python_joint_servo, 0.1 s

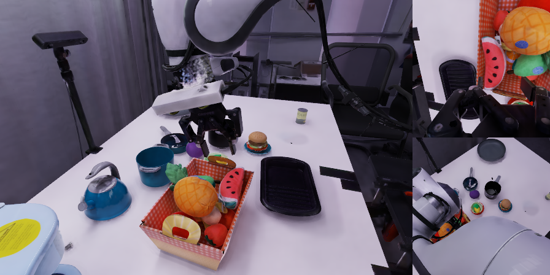R joints -1 35 6 -89 -3 108 97, 618 51 186, -30 0 -96, 96 -1 -30, 64. Camera 505 507 494, 26 -83 -50, -95 -30 -1
arm.servo_j([-0.018, 0.618, 0.113, -1.552, -0.047, 1.883, 1.686])
arm.gripper.move(0.064)

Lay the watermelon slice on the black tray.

arm.servo_j([-0.021, 0.625, 0.113, -1.581, -0.045, 1.921, 1.683])
